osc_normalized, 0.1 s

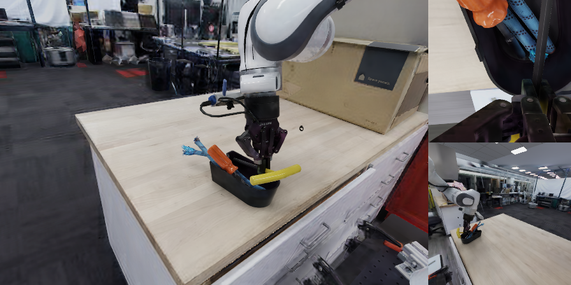R 382 183 93, -31 5 -95, -14 -99 -1, 10. Camera 104 560 393, 68 -55 -48, -59 -80 8

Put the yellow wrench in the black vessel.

[0.002, 0.001, -0.029, 0.000, 0.000, 0.000, 1.00]
